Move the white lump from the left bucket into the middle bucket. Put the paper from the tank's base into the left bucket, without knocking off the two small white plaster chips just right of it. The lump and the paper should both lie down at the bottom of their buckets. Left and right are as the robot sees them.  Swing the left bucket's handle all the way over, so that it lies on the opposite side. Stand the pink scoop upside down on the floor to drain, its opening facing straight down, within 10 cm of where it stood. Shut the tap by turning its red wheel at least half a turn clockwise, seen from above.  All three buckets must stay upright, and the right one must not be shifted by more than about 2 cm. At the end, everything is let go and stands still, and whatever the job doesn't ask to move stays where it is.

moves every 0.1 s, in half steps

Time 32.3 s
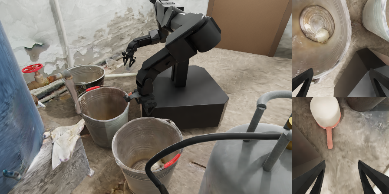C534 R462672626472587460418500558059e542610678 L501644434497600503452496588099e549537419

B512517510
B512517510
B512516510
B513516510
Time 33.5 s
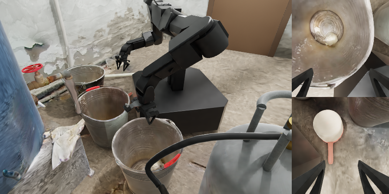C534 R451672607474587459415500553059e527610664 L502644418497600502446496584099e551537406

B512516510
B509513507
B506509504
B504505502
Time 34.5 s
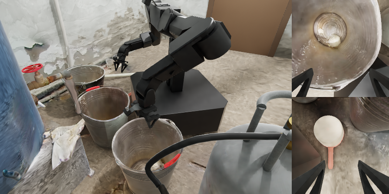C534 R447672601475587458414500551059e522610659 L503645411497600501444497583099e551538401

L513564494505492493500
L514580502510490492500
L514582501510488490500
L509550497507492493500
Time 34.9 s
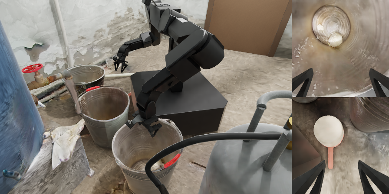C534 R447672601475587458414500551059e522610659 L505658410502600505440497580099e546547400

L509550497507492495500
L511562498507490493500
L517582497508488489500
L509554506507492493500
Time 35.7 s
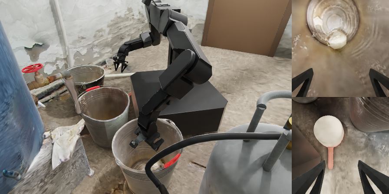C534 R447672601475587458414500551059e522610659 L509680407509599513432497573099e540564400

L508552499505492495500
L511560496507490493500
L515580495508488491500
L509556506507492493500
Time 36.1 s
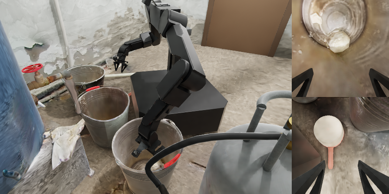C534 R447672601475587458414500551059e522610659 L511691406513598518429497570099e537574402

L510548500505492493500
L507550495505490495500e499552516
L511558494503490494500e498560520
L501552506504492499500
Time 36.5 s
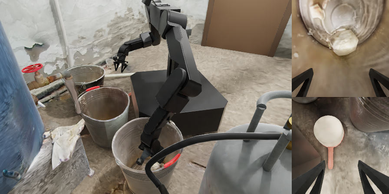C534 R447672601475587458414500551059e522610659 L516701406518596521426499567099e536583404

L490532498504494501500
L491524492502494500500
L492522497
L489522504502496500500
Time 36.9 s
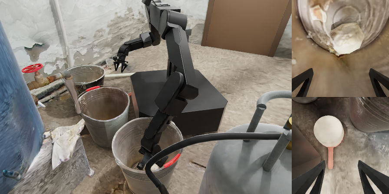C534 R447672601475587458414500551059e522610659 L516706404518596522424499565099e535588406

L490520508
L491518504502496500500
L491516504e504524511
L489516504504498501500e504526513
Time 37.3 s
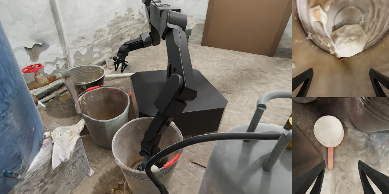C534 R447672601475587458414500551059e522610659 L517708403519595523424500565099e534591408

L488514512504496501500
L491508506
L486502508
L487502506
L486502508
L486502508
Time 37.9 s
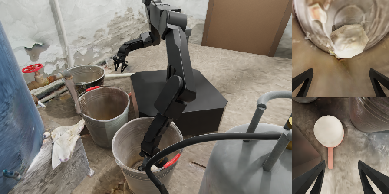C534 R447672601475587458414500551059e522610659 L517710404520595524423500564099e534593409

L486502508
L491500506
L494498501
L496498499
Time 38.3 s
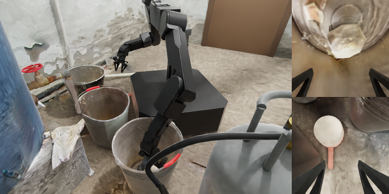C534 R447672601475587458414500551059e522610659 L516710405519595525423499564099e534594409

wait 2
L485514495495500505500
L471530493490500508500
L475554502493500507500
L478566508495502507500
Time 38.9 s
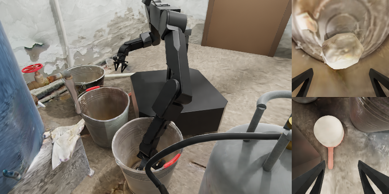C534 R447672601475587458414500551059e522610659 L513716404515597521424498564099e532598412

L490552500493500503500
L503542494
L501542492
L504536489
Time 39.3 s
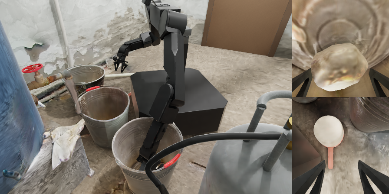C534 R447672601475587458414500551059e522610659 L512727406513597519423498564099e528609419

L502530500
L499512496498500500495
L497502491498500500495
L495496493498500500492
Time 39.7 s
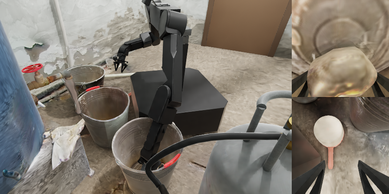C534 R447672601475587458414500551059e522610659 L513730406513597518423498563093e526612423

L493496495498500500492
L490496498500502502492
L490496498500502502492
L494498499500502500492
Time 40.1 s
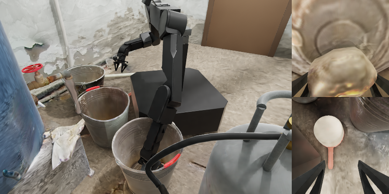C534 R447672601475587458414500551059e522610659 L512730406513597518423499563087e525612423

L498498500500500500495
L498498500500500500495
L498484498500500500506
L497468495
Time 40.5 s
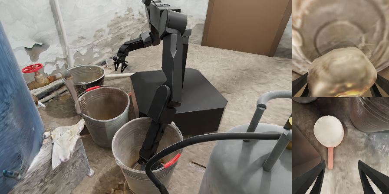C534 R447672601475587458414500551059e522610659 L511729406514598517423499564087e526610421

L492436490
L493414484
L489406496
L488410512504502503500
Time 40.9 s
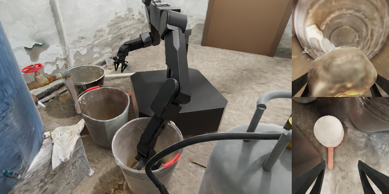C534 R447672601475587458414500551059e522610659 L510714400515598515423502563087e531597411

L474406530503502509500
L469398537502502511500
L469392539500504510500
L466394541498502512500
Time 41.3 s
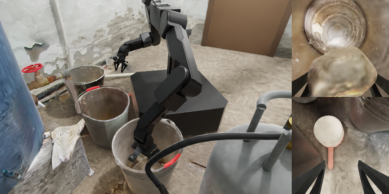C534 R447672601475587458414500551059e522610659 L504693403509599510422501563087e538579403

L462394544499502514500
L458392543499504514500
L459390537498502512500e530434489
L451386534496502513500e528438493
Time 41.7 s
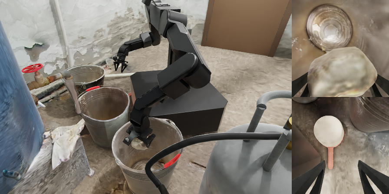C534 R447672601475587458414500551059e522610659 L496672407502600505422498563087e542565400

L455388537496504513500
L469394539498504510500
L461392536498502514500
L446382529493502517500
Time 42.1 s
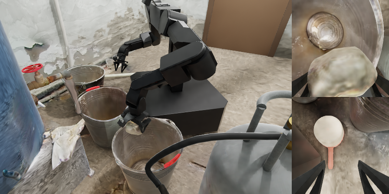C534 R447672601475587458414500551059e522610659 L492655412497600502422497563087e546555399

L461404525494504513500
L467428527500504512500
L485462516
L491480506
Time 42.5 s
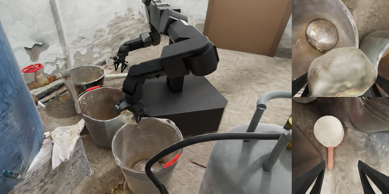C534 R447672601475587458414500551059e522610659 L486642415491600498423494564087e548550400

L497490504
L497490504
L497492504
L497492504
L498492502
L498494500
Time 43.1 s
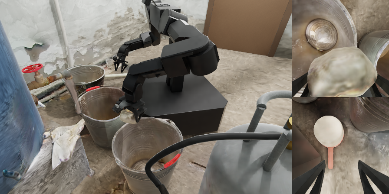C534 R447672601475587458414500551059e522610659 L486641415491600499423493564087e548550400

L500498500
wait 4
L494498521501506496500
L489500541501512494500
L467502567504520499500
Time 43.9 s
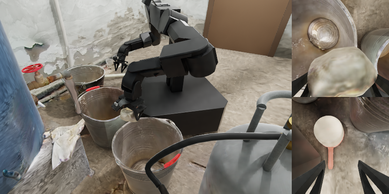C534 R447672601475587458414500551059e522610659 L485639418494600498426497567087e546553400

L470506586507524495500
L472506588505524493500
L485508562505518495500
L483508562507518495500
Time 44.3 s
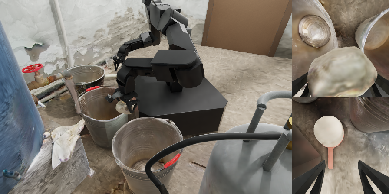C534 R447672601475587458414500551059e522610659 L480639431498600501435497576087e538563400

L487506563502518490500
L471506584505524493500
L484508568507520495500
L486504552503516494500
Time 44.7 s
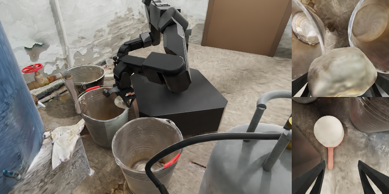C534 R447672600475587458414500551059e522610659 L477639442502600505443497582087e530568401

L485504558499518492500
L471504582503526492500
L482506564505520495500
L483504550501516496500
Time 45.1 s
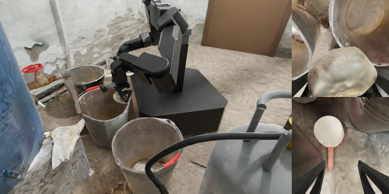C534 R447672601475587458414500551059e522610659 L474639454509599505453500588087e515572404

L484504556499518492500
L471502580503526492500
L480504553501518496500
L481506545499516496500
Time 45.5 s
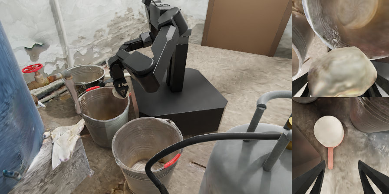C534 R447672601475587458414500551059e522610659 L471639465515599506465500594087e502573410

L480508553499518492500
L466508575501524494500
L475508546498516498500
L475522534498518498500e445494535
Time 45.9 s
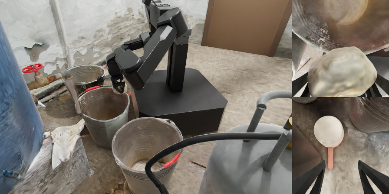C534 R447672600475587458414500551059e522610659 L468639477519598506476499597087e491574416

L470536539496524497500e440494542
L466534543496522497500
L466550532497524504500
L466566510495524507500
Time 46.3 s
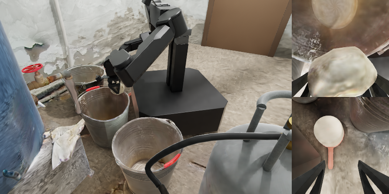C534 R447672601475587458414500551059e522610659 L462647485518598503496498600087e481575423

L475568502491520503500
L482572501493520503500
L484582497495522507500
L488590486493518505500
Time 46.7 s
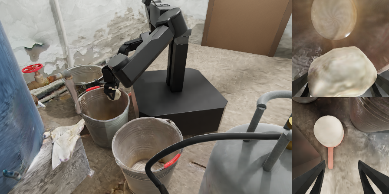C534 R447672601475587458414500551059e522610659 L456656485511599499511500599087e479578426

L498564489494510499500
L494560491493512503500
L485572493495520507500
L492590488493520503500
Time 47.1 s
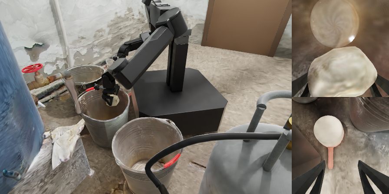C534 R447672601475587458414500551059e522610659 L452669484505600497524502597087e478582429

L500566488494512501500
L499564486492512501500
L492574490493520503500
L494592487492520499500
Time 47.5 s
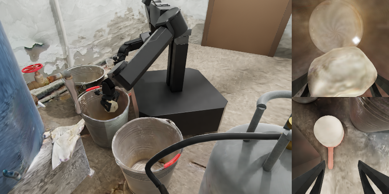C534 R447672601475587458414500551059e522610659 L449680483502600496535504594087e477586432

L502568486492512499500
L499564482492512499500
L496574487494520499500
L497590483491520496500
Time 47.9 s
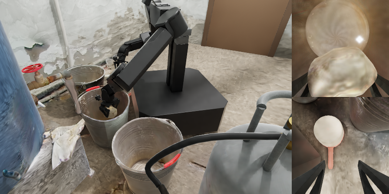C534 R447672601475587458414500551059e522610659 L447690482500600494544505590087e476590436

L506566487491512496500
L501564482491512496500
L499574486493520495500
L499590482487520496500
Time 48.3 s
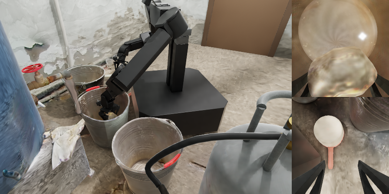C534 R447672601475587458414500551059e522610659 L445703481502600492556506583087e473596444

L507566483489512496500
L507564481491512496500
L499572484492516497500
L502584480489516494500e507558564
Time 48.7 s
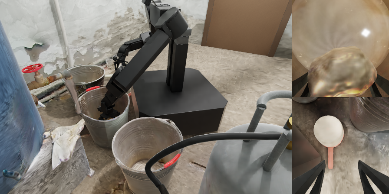C534 R447672601475587458414500551059e522610659 L445713479503599490562506578087e472601451

L506574487491512496500e514556559
L509566485492498499500
L500544488494500501500
L497534493
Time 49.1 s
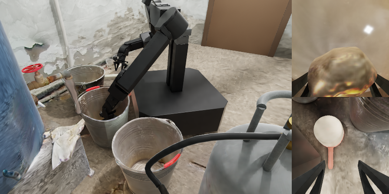C534 R447672601475587458414500551059e522610659 L445725478504599487566507574087e474610461

L505522495
L509514496
L510510500496502497514
L510510502498502498514
